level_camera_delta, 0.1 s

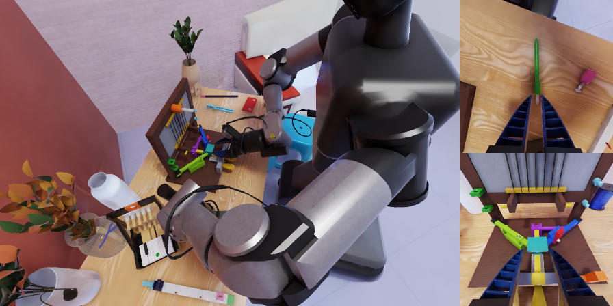R -66 688 494, -84 49 21, 24 0 97, 50. L -64 735 169, 23 97 3, 11 1 -99, 17. Camera 796, -1 83 56, 100 1 0

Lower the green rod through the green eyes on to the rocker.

R506499500500501500499 L500500500500500500501
